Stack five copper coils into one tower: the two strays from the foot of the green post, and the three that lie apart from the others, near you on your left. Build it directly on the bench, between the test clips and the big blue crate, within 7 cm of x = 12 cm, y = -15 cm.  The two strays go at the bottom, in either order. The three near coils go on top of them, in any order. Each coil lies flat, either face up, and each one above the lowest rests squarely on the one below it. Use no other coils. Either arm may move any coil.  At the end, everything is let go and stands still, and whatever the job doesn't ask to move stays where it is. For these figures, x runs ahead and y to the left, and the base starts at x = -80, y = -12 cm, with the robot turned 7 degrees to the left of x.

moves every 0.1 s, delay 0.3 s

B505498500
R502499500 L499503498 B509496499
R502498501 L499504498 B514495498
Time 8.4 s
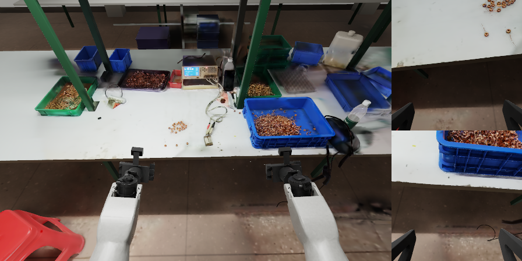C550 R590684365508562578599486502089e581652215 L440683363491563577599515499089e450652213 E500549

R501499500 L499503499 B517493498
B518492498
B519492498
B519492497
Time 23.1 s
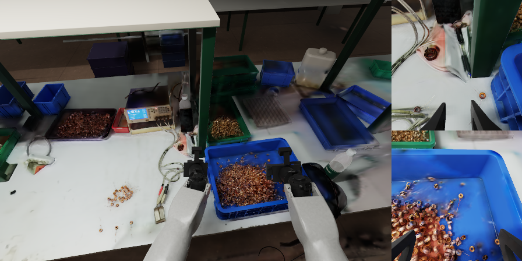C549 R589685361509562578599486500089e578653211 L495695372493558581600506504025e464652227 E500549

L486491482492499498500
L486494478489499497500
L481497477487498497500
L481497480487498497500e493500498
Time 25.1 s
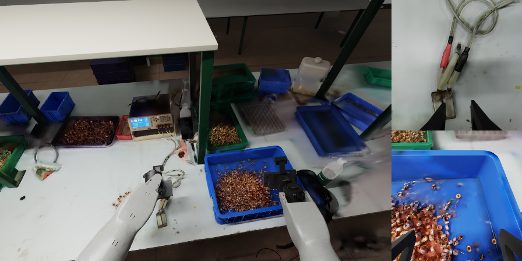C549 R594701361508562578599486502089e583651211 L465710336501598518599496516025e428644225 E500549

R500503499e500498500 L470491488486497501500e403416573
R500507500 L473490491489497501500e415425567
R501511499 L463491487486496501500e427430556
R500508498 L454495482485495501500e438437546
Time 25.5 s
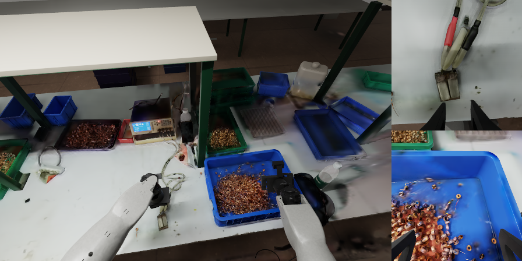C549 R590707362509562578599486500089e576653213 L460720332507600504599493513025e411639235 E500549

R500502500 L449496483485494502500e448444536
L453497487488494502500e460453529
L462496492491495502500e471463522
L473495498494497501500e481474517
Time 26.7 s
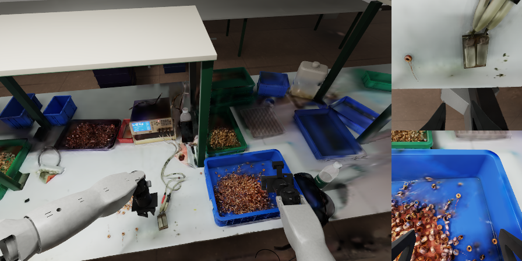C549 R590709361509562578599486500089e576653213 L448719321510597478598494518025e388612257 E500549

L500502497
L500502498
hold
hold
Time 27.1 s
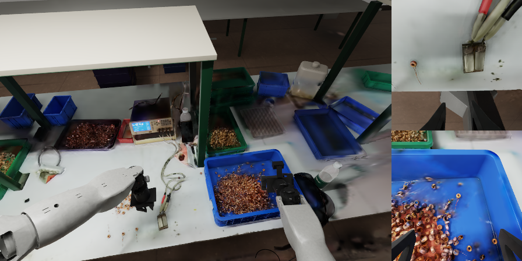C549 R590709361509562578599486500089e576653213 L447717324510597479598494519025e387611258 E500549

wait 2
B506499497
B511499494
B516499492
B519499491
B521499491
B521498491
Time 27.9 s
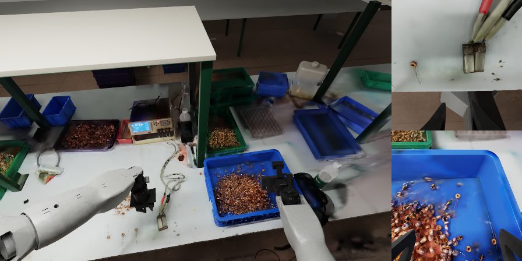C549 R590709362510562578599486499089e576653214 L448717325510597479598494519025e388611259 E500549

B521498491
B520498491
B520499491
B520499491
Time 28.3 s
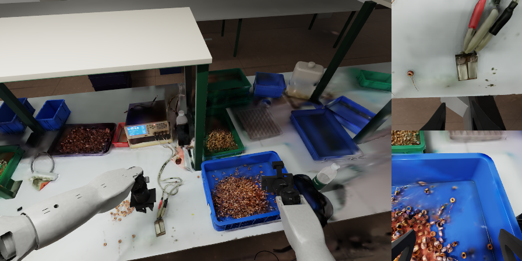C550 R594708363508562578599486501089e582651215 L452715324511597479598494520025e393610257 E500549

B520499491
B520499491
B520498491
B520498491
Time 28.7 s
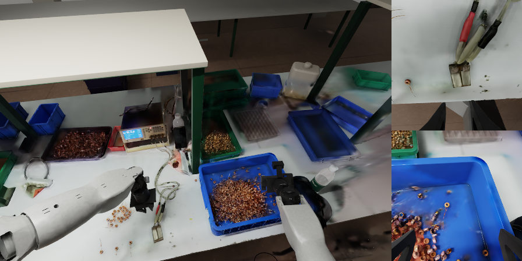C549 R595708362509562578599486500089e582651213 L453715323511597479598494520025e394610257 E500549

B520498491
B521499491
B521499491
B521499491
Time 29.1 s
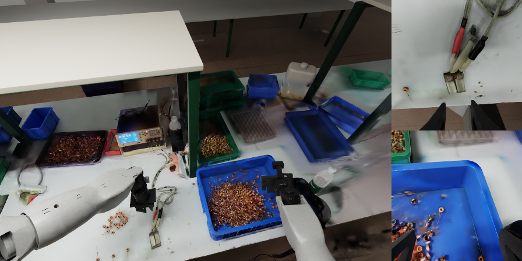C549 R592711364508562578599486502089e581655215 L450719324511597479598494521025e392613256 E500549

B520499491
B520499491
B520499491
B520499491
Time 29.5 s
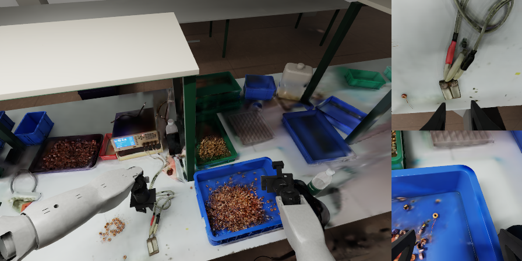C549 R596709362509562578599486501089e583653213 L454717323511597479598494520025e395611256 E500549

B520498491
B520498491
B520498491
B520499491
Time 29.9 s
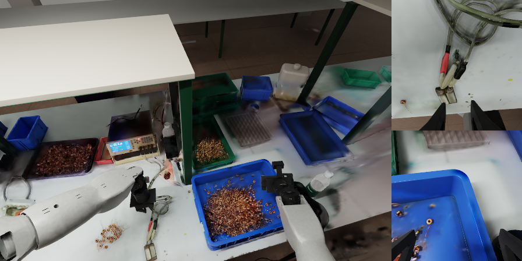C549 R591711359509562578599486500089e576655210 L448719321510597479598494519025e388613255 E500549

B521499491
B521499491
B521499491
B521499491
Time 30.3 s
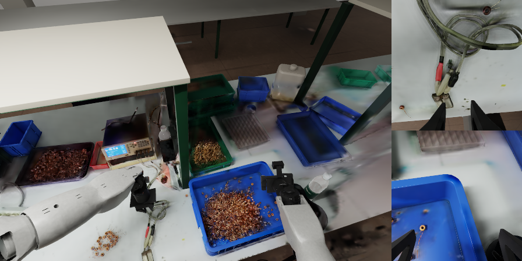C549 R592708362509562578599486500089e578652214 L449716324510597479598494519025e390610258 E500549

B520499491
B520499491
B520499491
B520499492
